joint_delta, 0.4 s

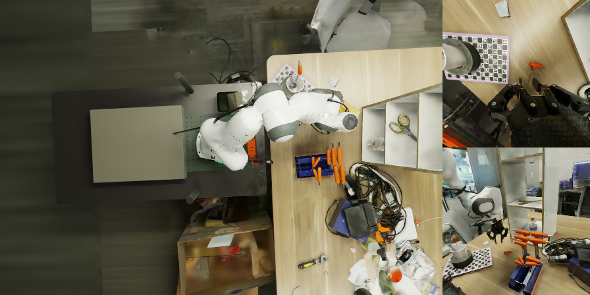R joints 40 30 -27 -126 34 150 112, 532 111 132, -2 8 -100, 80 -59 -6, 30. Camera 44 -2 1996, -4 -1 -100, 100 -1 -4

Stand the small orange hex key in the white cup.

R560702428715376333737499
